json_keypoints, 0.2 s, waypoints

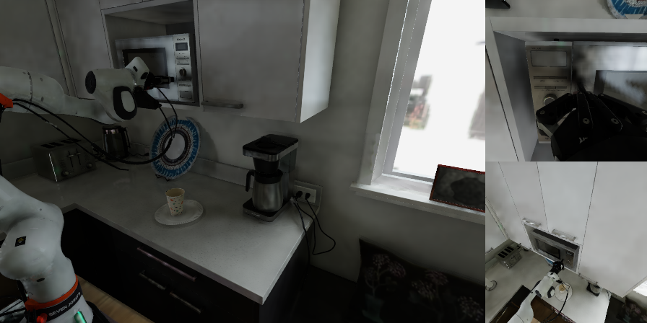R 620 87 620, 100 -2 -3, 2 100 0, 1. Camera -192 -744 676, 80 47 -36, 51 -86 0
{"arm": {"points": [500.0, 89.4, 622.7, 619.8, 76.8, 619.6, 620.2, 97.6, 619.7]}}

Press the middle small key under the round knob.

{"arm": {"points": [484.0, 68.6, 622.7, 603.9, 57.6, 618.9, 604.0, 77.6, 618.8]}}
